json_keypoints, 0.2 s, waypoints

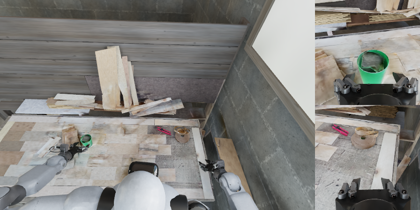R 372 -358 109, 66 24 -71, 33 -94 0, 51. L 441 535 74, 79 -8 -61, -9 -100 1, 89. Camera -107 -40 1199, 67 3 -74, 8 -100 3
{"right": {"points": [292.0, -386.2, 194.1, 359.9, -324.2, 109.2, 383.5, -391.3, 108.9]}, "left": {"points": [346.7, 544.8, 146.8, 436.5, 481.0, 74.2, 446.4, 589.7, 73.2]}}

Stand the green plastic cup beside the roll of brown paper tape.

{"right": {"points": [292.3, -386.3, 194.4, 360.0, -324.1, 109.4, 383.9, -391.6, 109.2]}, "left": {"points": [369.6, 542.9, 127.8, 459.2, 479.3, 54.7, 469.0, 588.6, 53.9]}}
